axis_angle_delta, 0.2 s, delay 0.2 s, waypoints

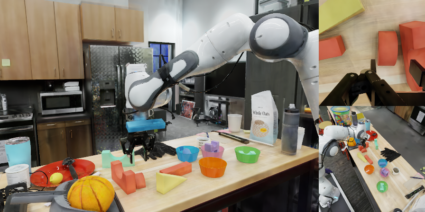R 596 216 101, -1 1 -100, 32 95 1, 54. Camera -79 663 440, 76 -63 -15, -64 -77 -2

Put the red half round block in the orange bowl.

position: 0.7 0.1 -0.3; rotation: -0.67 -0.41 -0.62 1.2; gripper: 5.4
